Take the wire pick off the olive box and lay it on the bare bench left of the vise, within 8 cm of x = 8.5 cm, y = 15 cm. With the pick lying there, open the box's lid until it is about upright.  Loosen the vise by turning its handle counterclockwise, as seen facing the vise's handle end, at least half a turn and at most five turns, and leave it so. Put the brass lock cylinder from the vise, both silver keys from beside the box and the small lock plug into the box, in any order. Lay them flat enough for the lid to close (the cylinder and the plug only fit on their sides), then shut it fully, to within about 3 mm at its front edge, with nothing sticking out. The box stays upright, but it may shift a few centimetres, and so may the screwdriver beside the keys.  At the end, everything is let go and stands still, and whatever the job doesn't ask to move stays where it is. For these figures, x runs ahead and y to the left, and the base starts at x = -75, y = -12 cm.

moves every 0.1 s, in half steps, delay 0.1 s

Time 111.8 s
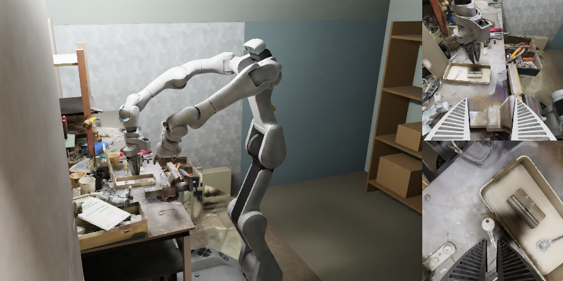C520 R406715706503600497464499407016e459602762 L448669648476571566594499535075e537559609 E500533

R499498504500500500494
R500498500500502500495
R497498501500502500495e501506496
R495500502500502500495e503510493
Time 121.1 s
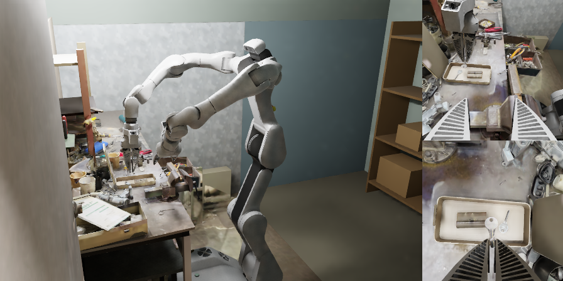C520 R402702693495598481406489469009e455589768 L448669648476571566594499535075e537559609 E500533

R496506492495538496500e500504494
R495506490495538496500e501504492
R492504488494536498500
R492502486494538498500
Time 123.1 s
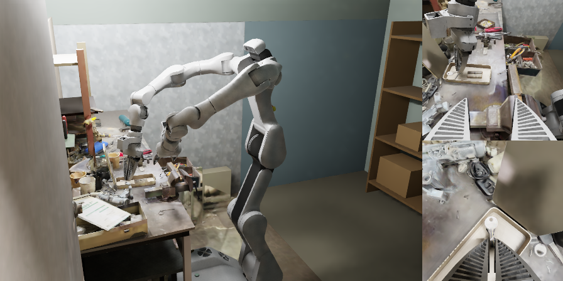C520 R399709682482595474417499556009e459603764 L448669648476571566594499535075e537559609 E500533

R496516500
R497510501499502502526
R497506503499502502526
R498504499500500500517
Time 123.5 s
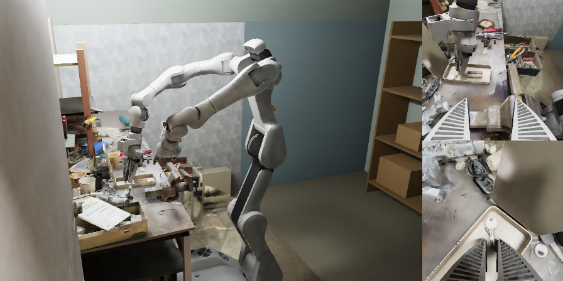C520 R398711683481595474417499556024e459604763 L448669648476571566594499535075e537559609 E500533

R497502497
R496502500
R496504505
R497504503
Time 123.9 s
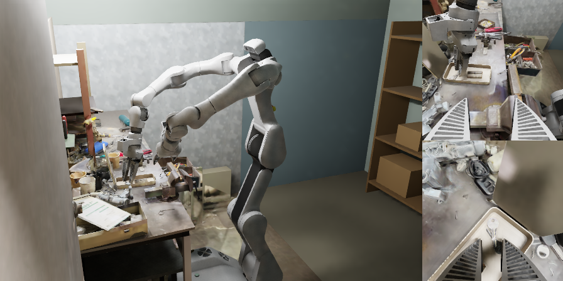C520 R398711682481595474417499556033e459604763 L448669648476571566594499535075e537559609 E500533

hold
hold
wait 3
R501470503
R500440504
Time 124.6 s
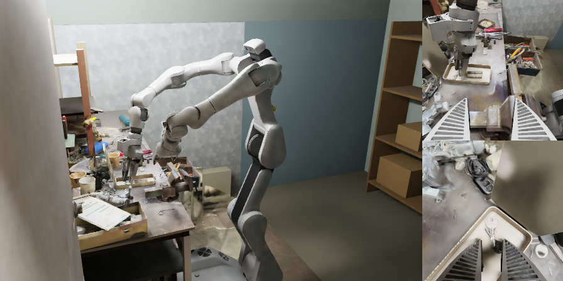C520 R399711683481595475417498556033e459603765 L448669648476571566594499535075e537559609 E500533

R507438528503498497500
R512454554506496496500
R515466561506496496500
R516472566506496496500
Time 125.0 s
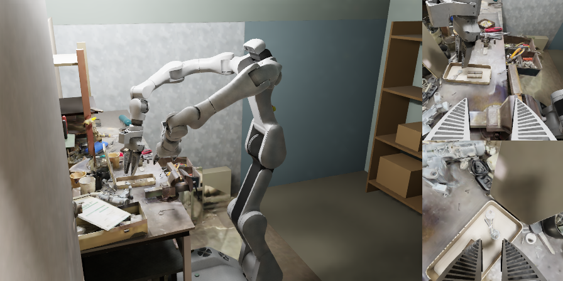C520 R401702689483596477416498554033e456598770 L448669648476571566594499535075e537559609 E500533

R518478571508494496500
R520480572508494496500
R518478571508496496500
R517478575508496495500e494458549
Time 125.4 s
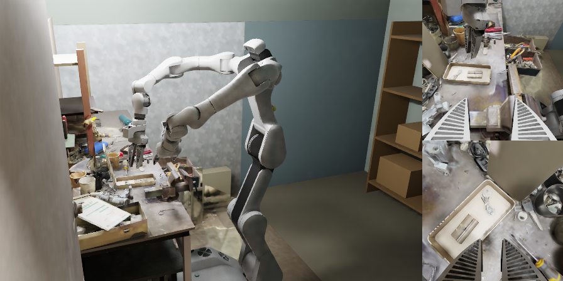C520 R405699702486597480414498550033e455593781 L448669648476571566594499535075e537559609 E500533

R519480574507494494500e498454546
R514470561505494498500
R511472562505494498500
R516478570508494496500
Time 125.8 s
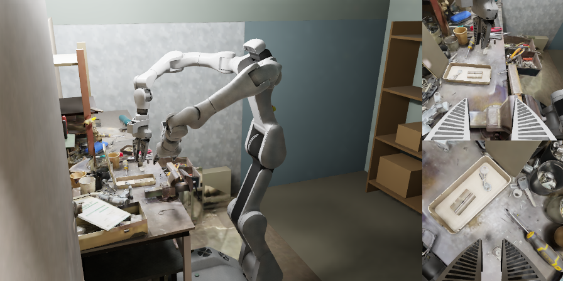C520 R409696718491599486411499546033e455586791 L448669648476571566594499535075e537559609 E500533

R518478573508496496500
R518478573508496496500e508456541
R518480573508494496500e509452540
R504478557503494499500
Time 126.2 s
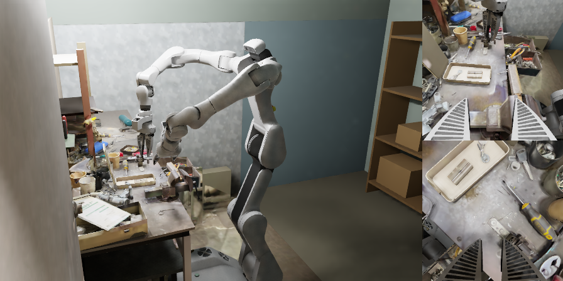C520 R415694734495600492409499542033e456582800 L448669648476571566594499535075e537559609 E500533

R499490553503496499500
R503500550
R505500538503498499500e509478522
R500504530e505478515
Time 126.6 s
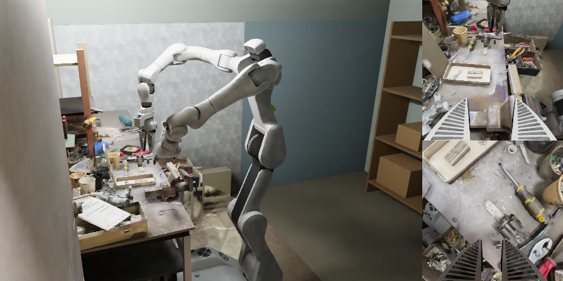C520 R416695745497600495409499541033e458578805 L448669648476571566594499535075e537559609 E500533

R489500511
R490504509
R494508511
R496508509
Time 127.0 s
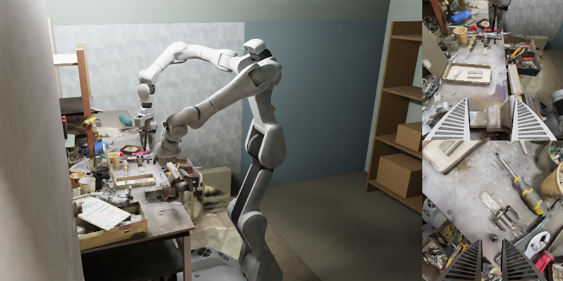C520 R414696747496600494408499540033e459577807 L448669648476571566594499535075e537559609 E500533

R497508507
R499508508
R499508508e501490503
R499508508e501490503
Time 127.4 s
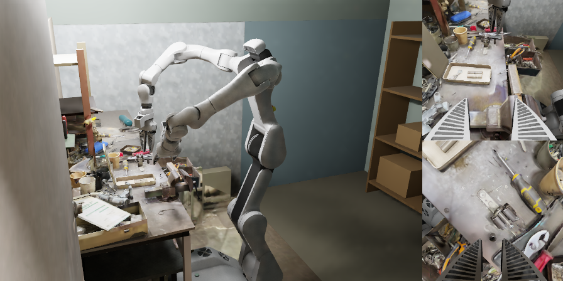C520 R415699750497600495408499540033e459577808 L448669648476571566594499535075e537559609 E500533

R494496498
R496494494
R497496497
R497496497
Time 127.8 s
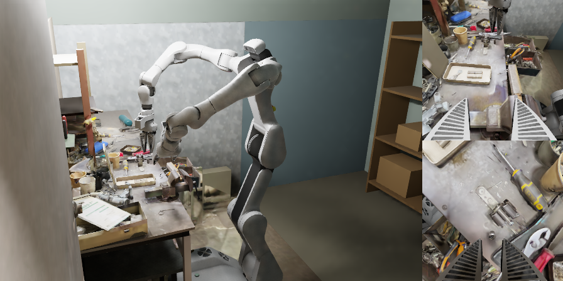C520 R414698750496600494408499540033e459576808 L448669648476571566594499535075e537559609 E500533

R497496497
R497496497
R499496497
hold
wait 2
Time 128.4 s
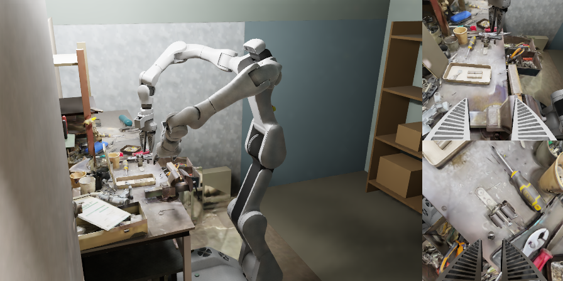C520 R414698750496600494408499540033e459576808 L448669648476571566594499535075e537559609 E500533

hold
R501524498
R501542498
R504550500
R504534501
R504528501
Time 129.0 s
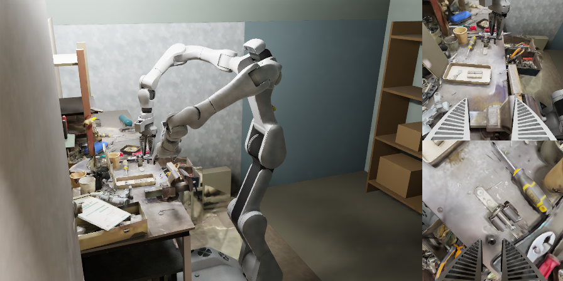C520 R414704749496600494408499540033e459579807 L448669648476571566594499535075e537559609 E500533

R500528500
R500528500
R499522502
R499518502
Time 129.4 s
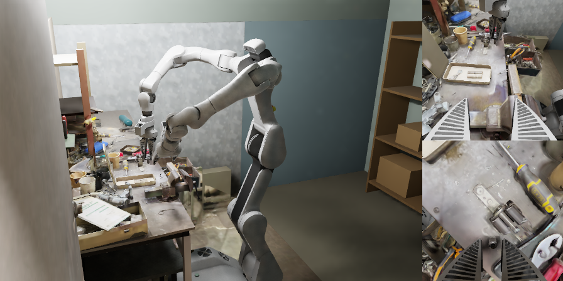C520 R414708749496600494408499540033e459581806 L448669648476571566594499535075e537559609 E500533

R499518502
R497518501
R497516503
R497516503
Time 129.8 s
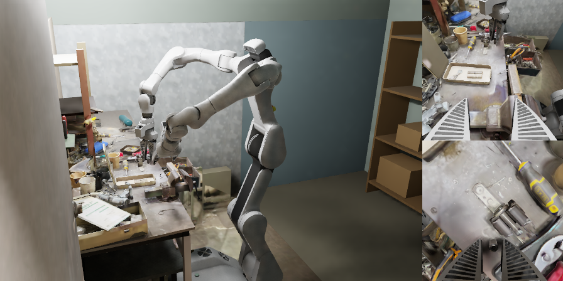C520 R414711749497600494408499540033e458583806 L448669648476571566594499535075e537559609 E500533

R499512502
R499508502500500500495
R497506501500500500495
R497504501502500501494
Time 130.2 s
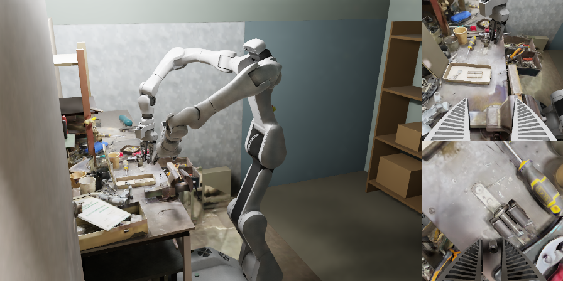C520 R414712749496600494409499540030e458583806 L448669648476571566594499535075e537559609 E500533

R499504502502500501494
R501504503500500500494
R504504501500500500494
R502502501500498500494
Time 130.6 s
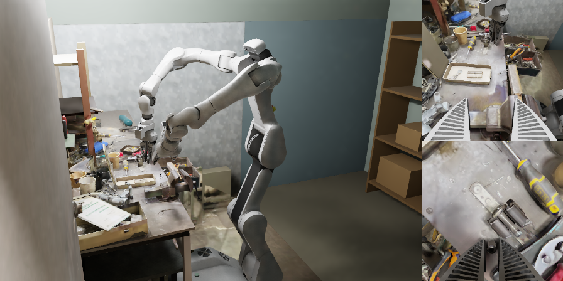C520 R414712749496600494409499541020e458584806 L448669648476571566594499535075e537559609 E500533

R500500500500498500494
R498500499500500500494
R497500501500500500495
R497500501500500500495
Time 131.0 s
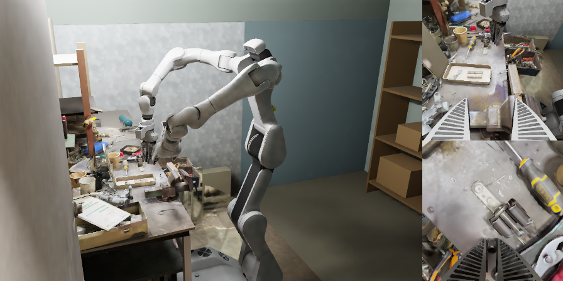C520 R414712749496600494408499540016e458584806 L448669648476571566594499535075e537559609 E500533

R498500499500500500507
hold
hold
hold
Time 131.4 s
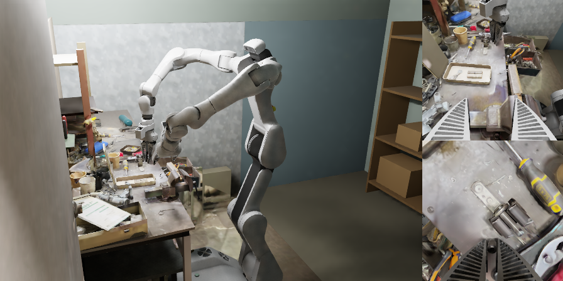C520 R414712749496600494408499540016e459583806 L448669648476571566594499535075e537559609 E500533

R499478502
R501456503
R504434506
R509426505
R513426505
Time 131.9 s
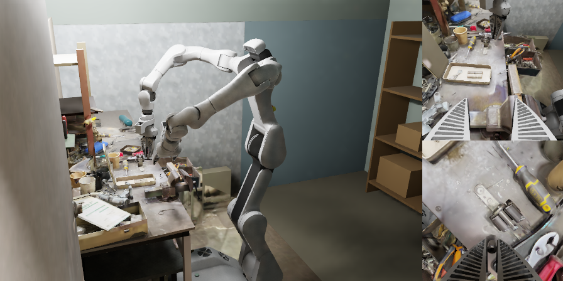C520 R415702750496600494408499540016e459578808 L448669648476571566594499535075e537559609 E500533

R515430506
R509456504
R502482501
R504496500
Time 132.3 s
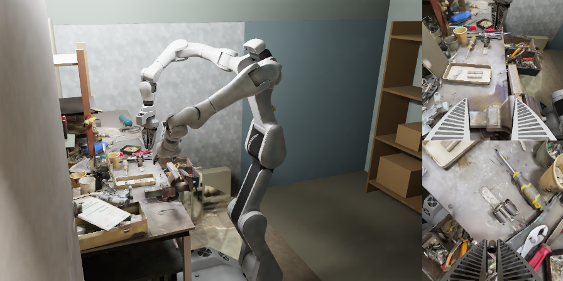C520 R416693750496600494408498540016e461574811 L448669648476571566594499535075e537559609 E500533

R504498500
R504498500
R504498500
hold
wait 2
